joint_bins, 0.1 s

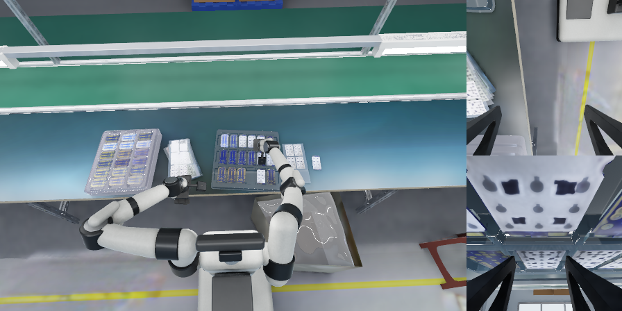R joints -44 16 -38 -51 -112 -36 -24, 641 -186 26, 56 -4 -82, 8 100 0, 52. L joints -76 77 -89 -133 6 43 -55, 300 215 153, -1 -2 -100, -100 1 1, 89. Camera -114 -9 1264, 48 -1 -87, -3 -100 -1

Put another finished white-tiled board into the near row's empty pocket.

128 127 128 129 127 128 129 148 128 128 128 128 128 128 128 252
